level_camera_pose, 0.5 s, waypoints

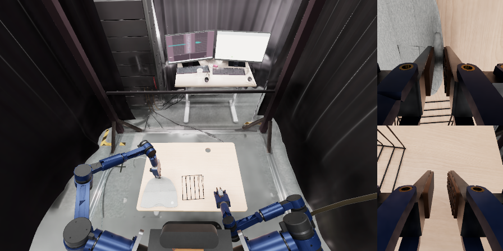R 181 1179 451, 1 66 75, 99 -11 9, 15. L -251 1202 566, 0 100 1, 5 -1 100, 9. Camera 1304, -2 75 67, 100 2 0
R545795363501566575599489509015 L437801391500600501505499600009

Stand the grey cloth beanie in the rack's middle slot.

R545795363501566575599489509017 L438756374503594535509465593000
